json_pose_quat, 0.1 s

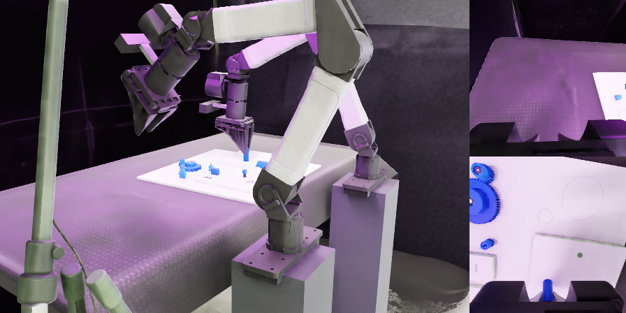R 347 -200 55, 9 1 -100, 14 -99 0, 13. L 311 266 199, 75 -1 -67, 0 -100 1, 28. Camera -328 951 382, 51 -82 -25, -85 -53 0
{"right": {"position": [0.347, -0.200, 0.055], "rotation": [0.002, -0.996, -0.070, -0.047], "gripper": 0.013}, "left": {"position": [0.311, 0.266, 0.199], "rotation": [0.006, 0.913, 0.002, 0.409], "gripper": 0.028}}

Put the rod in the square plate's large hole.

{"right": {"position": [0.347, -0.199, 0.070], "rotation": [0.004, -0.995, -0.070, -0.066], "gripper": 0.000}, "left": {"gripper": 0.027}}
